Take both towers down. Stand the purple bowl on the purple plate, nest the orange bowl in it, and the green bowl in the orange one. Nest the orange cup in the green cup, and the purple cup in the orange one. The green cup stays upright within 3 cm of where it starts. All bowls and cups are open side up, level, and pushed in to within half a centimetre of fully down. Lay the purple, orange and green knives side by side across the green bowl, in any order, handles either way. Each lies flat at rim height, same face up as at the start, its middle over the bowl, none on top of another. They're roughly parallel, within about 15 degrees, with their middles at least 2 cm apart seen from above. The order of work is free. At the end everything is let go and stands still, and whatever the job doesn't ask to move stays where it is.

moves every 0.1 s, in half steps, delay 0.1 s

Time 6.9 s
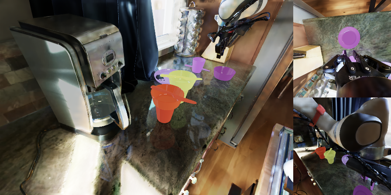C537 R604578451516598514434521428032e622465336

R503532445508500498500
R504530446508500498500
R503520462506500499500
R502514470506502499500
R502512477506502499500
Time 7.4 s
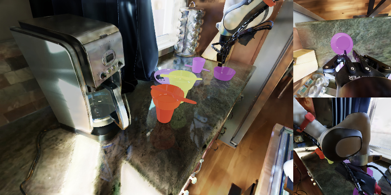C537 R604584442516598515434521428032e624463332

R501512479508502498500
R500512482508500498500
R502510486506500499500
R501506488506500499500
R502504490505502497500
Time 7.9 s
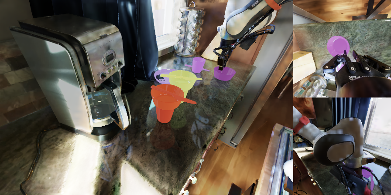C537 R604587436515598515434522428032e625462330

R500504491505502497500
R499504494506502499500
R500502500506500499500
R502498504506500499500
R502496508506500499500
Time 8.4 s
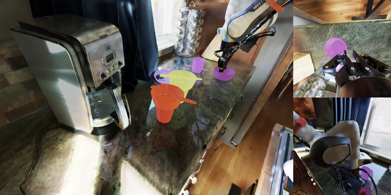C537 R604588434516598515434521428032e625462329

R502496508506502499500
R501496511506502499500
R501496511506502499500
R502496508
R503498505
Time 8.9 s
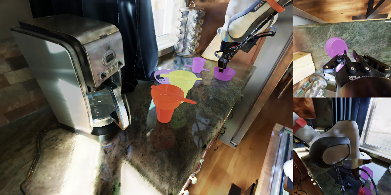C537 R604588434516597516434523428032e625462329

hold
hold
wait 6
R500512504
R502524508
R503528510
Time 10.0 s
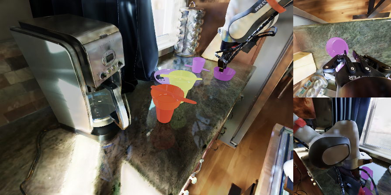C537 R604588435516597518434524429032e625462329

R504534512
R505534513
R505534513
R505534513
R505532513
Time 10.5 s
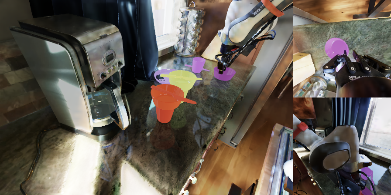C537 R605592435516597518433524429032e624462331

R505532513
R505526513
R502520513
R502516513
R502512513
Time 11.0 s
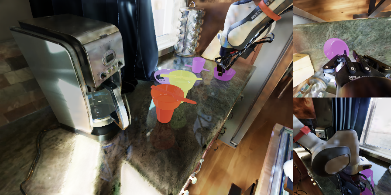C537 R605595436516597518434524429032e623463333

R502510513
R502510513
R502510513
R502508513
R501504511
R499500507
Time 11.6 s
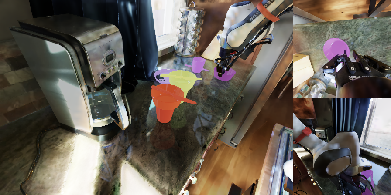C537 R606596437516597517434524429032e623464334

hold
hold
R498498496
R500498496
R500498496
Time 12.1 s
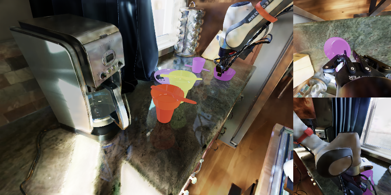C537 R606596438516597518434524429032e622464335

R500498496
R500498496
R500498496
R502498495
R503498496
R503498496
R502498495
R500498496
R500498496
R500498496
R500498496
R501498497500498500468
R501498497500498500468
R501498497500500500471
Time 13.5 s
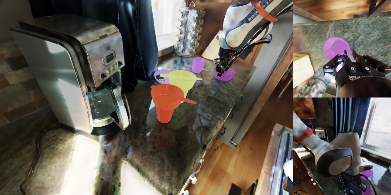C537 R606596437516597517434524429024e622464335

R501498497500500500481
R501500497500500500491
hold
R497480490
R494462480
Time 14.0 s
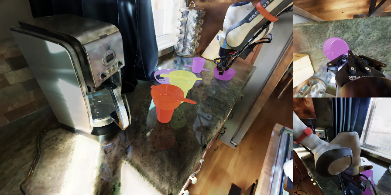C537 R606596437516597517434524429002e623464334

R470454468
R446454456502496499498
R445466459
R432476460
R426482466500500500498
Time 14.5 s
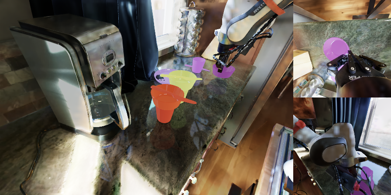C537 R599589432516597518436524427002e624462328

R436488477
R429490480502500499498
R420490485503500501498
R431490493
R423490495502500499498
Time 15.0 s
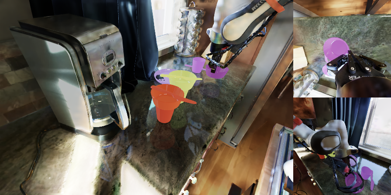C537 R587587426515597518438524425002e623461325

R416488498500500500498
R427490502
R417494504500500500498
R408500505500500500498
R418506506
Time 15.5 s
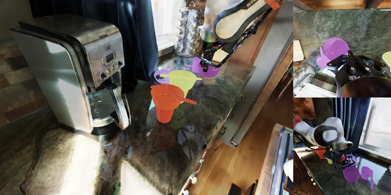C537 R573584422515597520442525423002e621461325

R408510509498500501498
R402510510
R414510513498502501498
R405512513498500501498
R398512512
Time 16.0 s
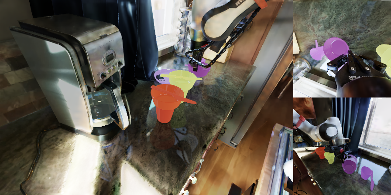C537 R559583421514597521444525421002e616463327

R410514513
R404514514496502500498
R398516516496500500498
R409516515
R404520518
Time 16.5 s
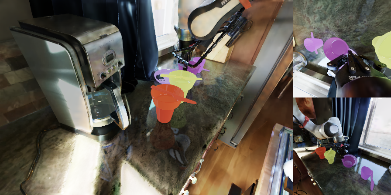C537 R547582422514597521447526419002e611465330

R406522519496502502498
R409522520
R426522518
R437524521496504502498
R445524524496506502498
